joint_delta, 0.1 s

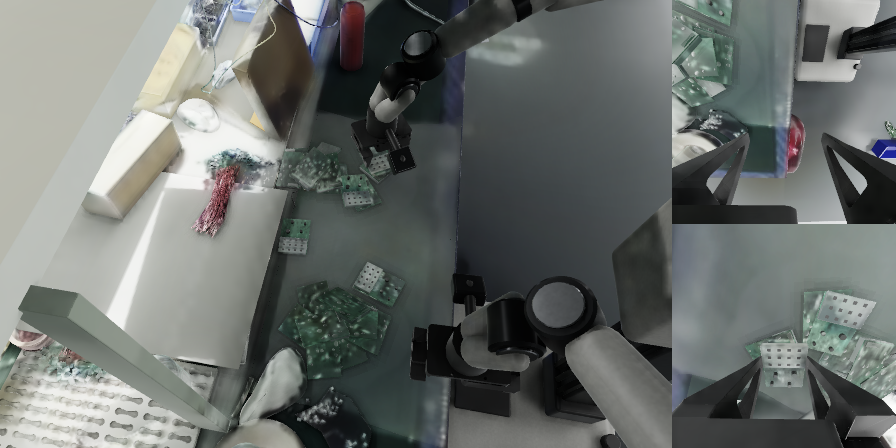R joints -52 50 -67 -84 -22 -5 -64, 454 -240 52, -3 1 -100, 85 52 -2, 53. L joints -54 74 -75 -141 -6 59 -57, 295 192 140, -3 2 -100, -100 -4 3, 89. Camera 435 379 821, 9 -50 -86, -98 -18 0

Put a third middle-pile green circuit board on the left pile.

R467509487451500504486487 L498496502503500501496500
